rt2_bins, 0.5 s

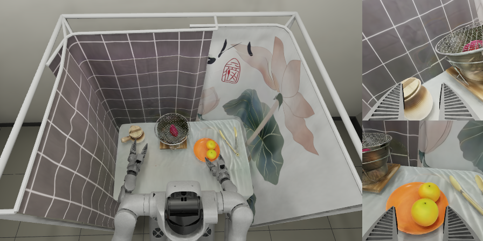R 370 -228 99, 83 15 -54, 18 -98 1, 96. L 466 275 162, 96 -12 -27, -23 -86 -45, 74. Camera -129 17 1517, 49 -2 -87, -3 -100 0

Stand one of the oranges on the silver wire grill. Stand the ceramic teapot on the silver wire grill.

0 125 125 125 129 130 127 50 141 158 118 79 154 143 42
